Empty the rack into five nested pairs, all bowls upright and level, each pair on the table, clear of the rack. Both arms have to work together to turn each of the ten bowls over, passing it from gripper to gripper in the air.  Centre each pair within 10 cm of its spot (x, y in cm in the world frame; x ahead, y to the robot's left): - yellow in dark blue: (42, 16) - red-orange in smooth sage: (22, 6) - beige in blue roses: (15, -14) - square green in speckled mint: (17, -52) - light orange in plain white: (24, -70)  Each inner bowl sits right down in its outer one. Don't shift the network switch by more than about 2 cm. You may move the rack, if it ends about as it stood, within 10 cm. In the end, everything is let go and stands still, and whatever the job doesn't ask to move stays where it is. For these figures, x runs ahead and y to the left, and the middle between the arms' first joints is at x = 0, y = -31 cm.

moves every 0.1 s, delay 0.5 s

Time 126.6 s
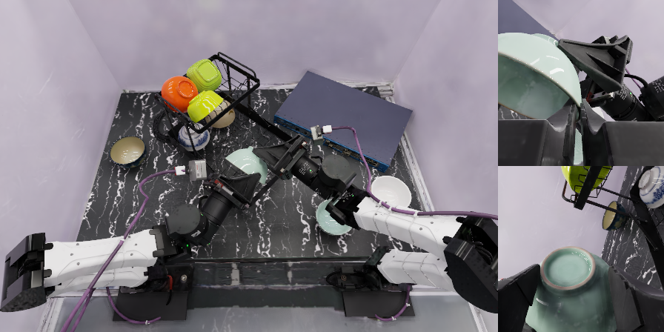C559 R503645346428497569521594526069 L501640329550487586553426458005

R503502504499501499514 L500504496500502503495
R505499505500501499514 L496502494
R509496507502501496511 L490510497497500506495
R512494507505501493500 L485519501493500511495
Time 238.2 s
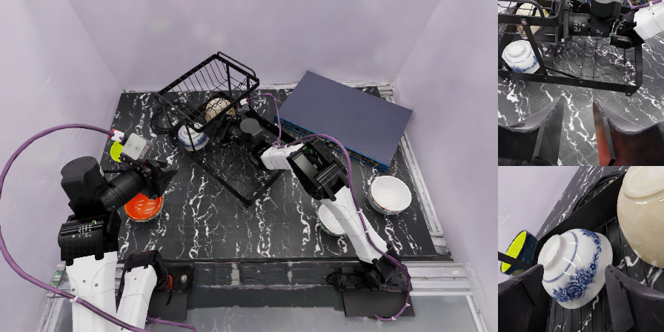C559 R458689403424503565547571552063 L450639334554526580583500444030

R491500506505502503500
R488500508504501502500
R485499511503501502500
R483497514
R483499515
R483506514498500497500
R483511511497500496500
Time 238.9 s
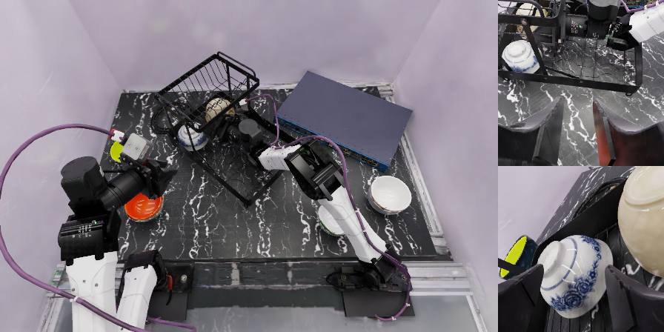C559 R456689405425499566546571554063 L450639334554526580583500444030

R483510508497499495500
R483506505497499496500
R488507501497499496500
R490506497497498496500
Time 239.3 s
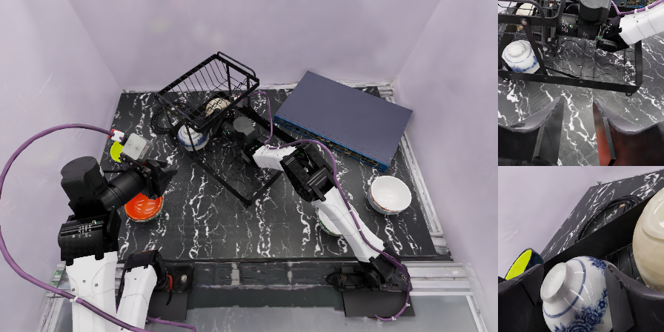C559 R451686410426491566543570557063 L450639334554526580583500444030

R491505492497497496500
R491503491498497496500
R491502490499497497500
R492502492499497497500
